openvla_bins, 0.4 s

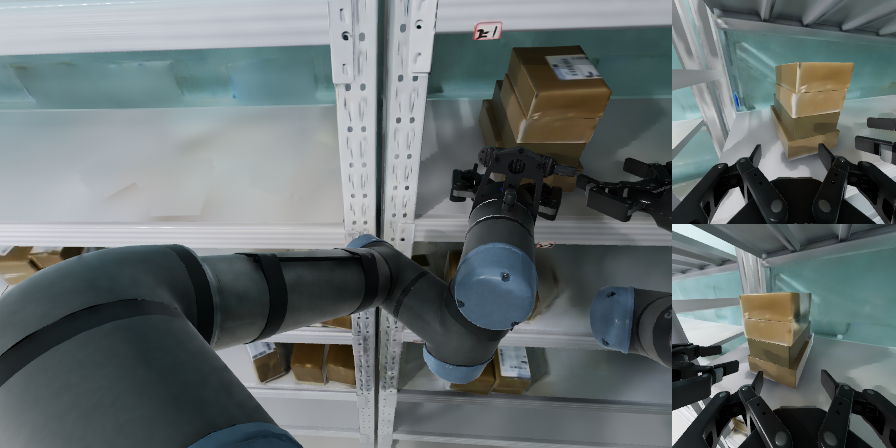R 405 -80 644, -32 -45 83, 94 -29 20, 87. L 265 -79 663, 36 -47 80, 93 22 -29, 87. Camera 514, -6 -69 -73

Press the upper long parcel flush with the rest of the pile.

128 128 128 128 128 128 254 128 128 128 128 128 128 255
